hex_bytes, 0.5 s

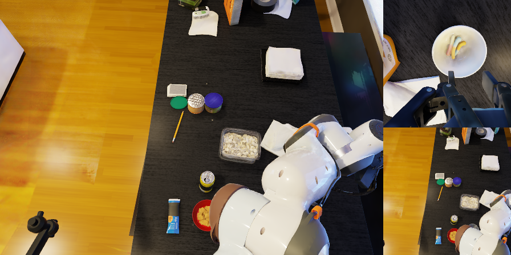R 496 946 300, 0 100 0, -65 0 -76, 40. Camera 1137, 0 89 45, 100 0 0

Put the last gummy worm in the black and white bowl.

done
